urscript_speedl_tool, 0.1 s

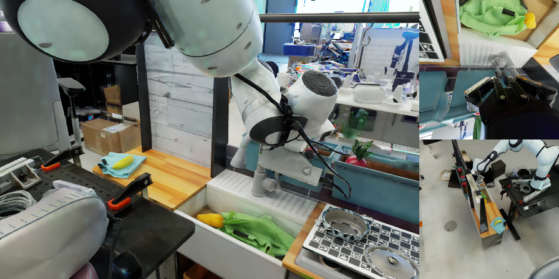R 194 397 697, -2 84 54, -93 -21 30, 13. Camera 497, 0 40 92, 100 0 0

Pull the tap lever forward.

speedl(in_tool([0.022, 0.008, -0.012, 0.11, -0.46, -0.16]), a=5)
rq_move(254)
